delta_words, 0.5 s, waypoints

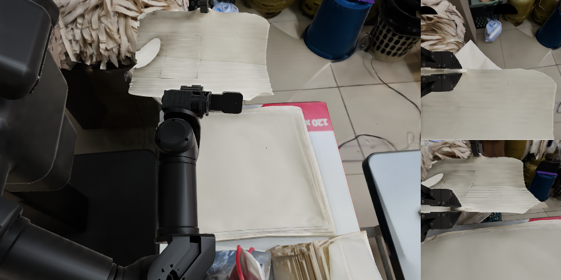R -42 764 523, 5 76 65, -4 65 -76, 9. L -23 775 901, 2 96 30, -5 30 -95, 9. Camera 886, 0 90 44, 100 0 0

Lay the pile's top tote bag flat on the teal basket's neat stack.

R left 33 down 70 away 101 tipaway 3 cw 1 close 9 L left 26 down 84 away 99 tipaway 2 cw 1 close 9
